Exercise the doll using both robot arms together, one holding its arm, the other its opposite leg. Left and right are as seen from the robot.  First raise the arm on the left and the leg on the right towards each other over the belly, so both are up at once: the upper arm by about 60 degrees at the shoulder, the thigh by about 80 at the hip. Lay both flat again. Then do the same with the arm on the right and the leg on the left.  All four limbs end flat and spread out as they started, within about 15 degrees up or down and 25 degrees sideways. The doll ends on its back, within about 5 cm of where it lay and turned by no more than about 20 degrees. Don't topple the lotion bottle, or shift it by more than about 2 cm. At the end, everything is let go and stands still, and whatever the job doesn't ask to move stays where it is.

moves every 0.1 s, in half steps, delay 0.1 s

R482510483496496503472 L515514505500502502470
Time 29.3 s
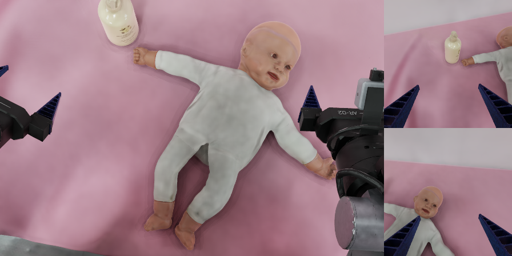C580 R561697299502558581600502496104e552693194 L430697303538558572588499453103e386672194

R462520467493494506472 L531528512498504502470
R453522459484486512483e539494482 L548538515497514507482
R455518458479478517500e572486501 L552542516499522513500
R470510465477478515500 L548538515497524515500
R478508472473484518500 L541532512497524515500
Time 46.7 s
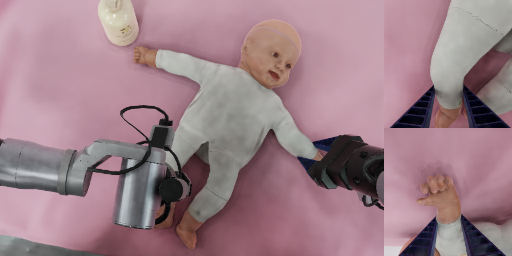C580 R557751277463589525431492428040e596666197 L484751260510599510598491484046e414669263

R500494498495500495490 L500490498496500501490
R500486498488500490490 L497478496493500504490
R498472500480500482490 L500460498489500504490
R496464503475502477490 L500450502487500505490
R491460506474504475490e486494568 L504446509487498507490
R489460508474506475490e476498572 L507446515487498507490
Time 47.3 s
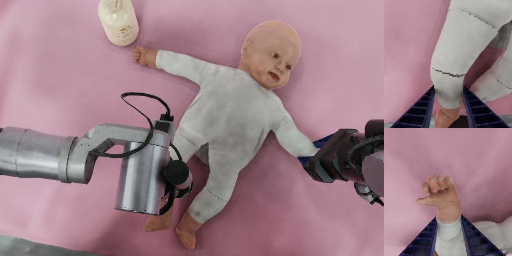C580 R556746276476597510428489431040e596664206 L484743259507600500599493485046e416666265

R486462511475508477490 L511448522487496507490
R482464512475510479490 L514448526487494505490
R481468514473514479490 L517452533487494505490
R481470516474516481490 L520456537487492505490
R483476516478514484490 L520468535491490504490e528462527
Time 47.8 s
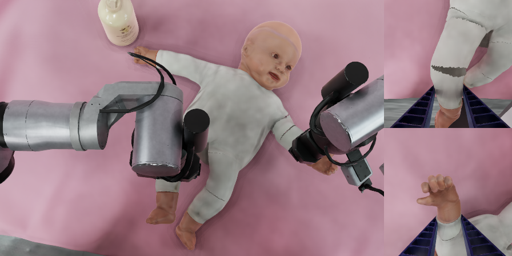C580 R552738278496599487419489442040e587662225 L487731263501599486599498489046e422660271

R486484513483510489490 L514478528495492503490e521462522
R490488510488508492490e478470543 L511486524496494503490
R491490508491508494490e487466535 L508490521496496501490
R493492506493506495490 L507492515
R495496505495504495490 L507492515500496500490e506476511
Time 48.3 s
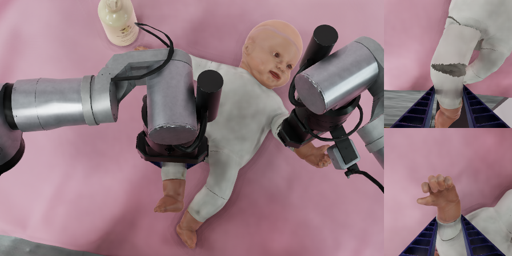C580 R549734280502596474413489452040e579657238 L489726268499598479600499494046e427654275

R495496505493504497490 L507492513498496500490e509472512
R495494505493506497490e488476523 L507494515
R493494506493506497490e491470524 L507494513498496500490
R495494505495504495490 L507494513
R496496503 L506496511
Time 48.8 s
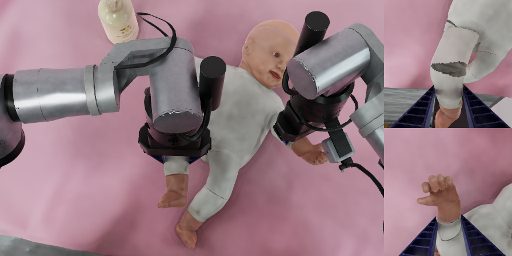C580 R548733281504595468411489456040e576653243 L491725270499597477600500497046e429651277

L504498507e503486505
L503500504e501486506
L503500504
L503500504
L503500504
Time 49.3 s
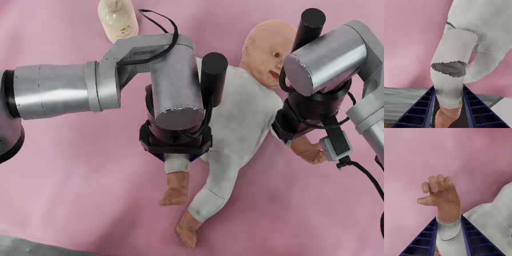C580 R547733281504595468411489456040e576653243 L491725271499597477600500497046e429649277

L503500504
L503500504
L503500504
L503500504
L503500504
L503500504
L503500504
L503500504
R505504497505496503490 L500502498504500499490
R509508494509492506490 L496506493506504499490
R514516491519486510490 L490516480509508496490
R518520488526482515490 L484522473511510496490
R520524488528482517490e572498432 L481530467511510496490
R520524488526484517490e565496429 L481532469513508495490
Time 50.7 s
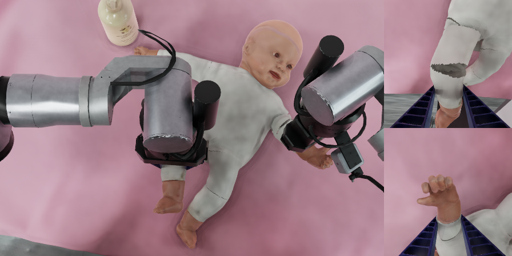C580 R551736279499598482417489445040e586654234 L488728267500599484600498492046e425651276

R518526490526486519490 L484538473515508495490
R516528490527486521490 L484540475515506493490
R515530493527488521490 L487544478513504493490
R513530493527490521490 L490546482513504493490
R509532494525492523490 L493548487513502495490
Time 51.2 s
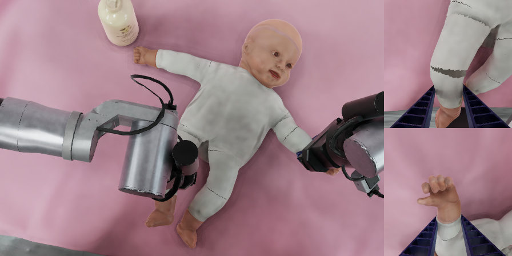C580 R555743278483598505427490433040e598654216 L485739261505600498599495486046e419656273

R507532494525494523490 L494548491513502495490
R505530495521498520490 L497542495511500496490
R503526495518500519490 L499534496507500496490
R502518498513502514490 L500526498505500497490
R502514498508502509490 L502518498e493518487
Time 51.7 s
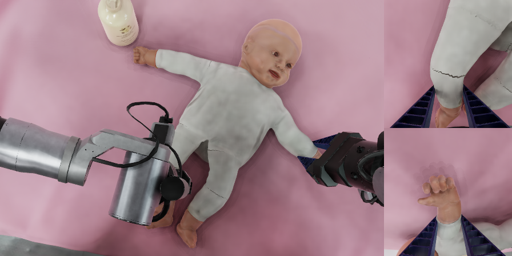C580 R556751277465591524432492428040e601657202 L484750261510599509598492484046e416661269

R502508498503502505528 L501510496502500498528
R502504498500502502528 L501504496500500500528
R502500502500500500521 L499500496500500500521
R503498504 L498498500500500500505
hold
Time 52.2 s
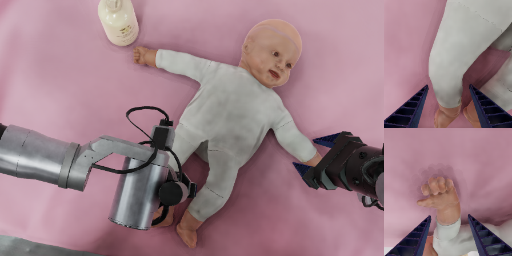C580 R556752277463590524432491428067e601658200 L485751260510599509598491484072e416663267

hold
hold
R504482501 L498482500
R504464501 L496464501
R509434502 L493436504
R511416504 L489416504
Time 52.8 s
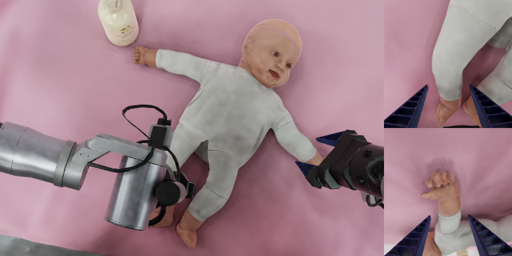C580 R558745277463590524431491428067e603654199 L483744260510599509598492484073e414660269

R521410504e523456481 L483408506
R524412499e520456477 L478410504
R528430496 L477428505e472470504
R530448496 L478444504e475478499
R517476492 L488472500
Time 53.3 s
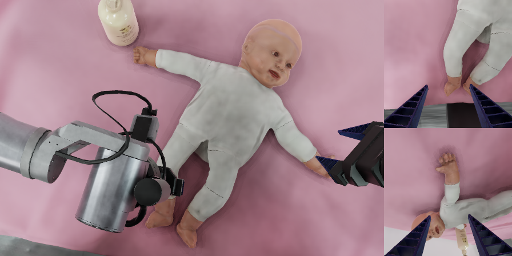C580 R563727277463589525431491428067e608644196 L478726260510599509598491484073e409651271

R505492497 L496490503
R497500496
hold
hold
hold
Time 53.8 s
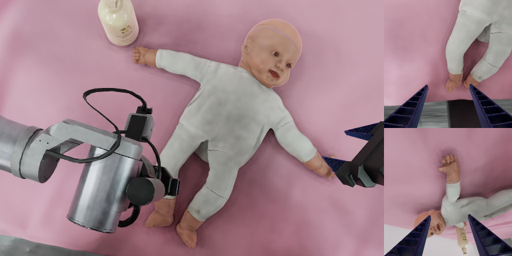C580 R565725277463589525431492428067e608642195 L477723261510599509598491484073e407650271

hold
hold
hold
hold
hold
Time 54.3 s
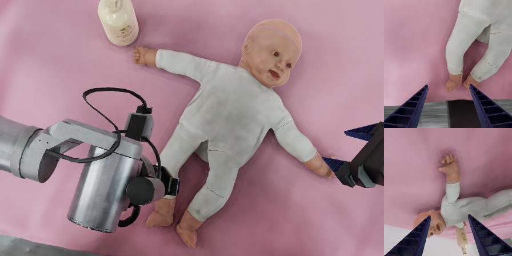C580 R565725277463589525432492428067e608642195 L477723261510599509598491484073e407650271

hold
hold
hold
hold
hold
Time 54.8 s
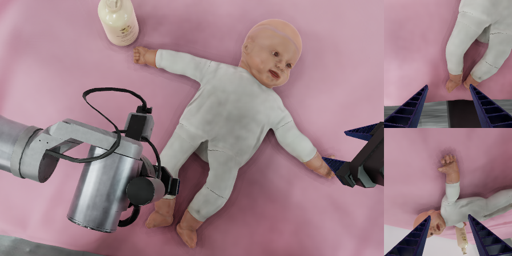C580 R565725276463589525432492428067e608642195 L477723261510599509598491484073e407650271

done
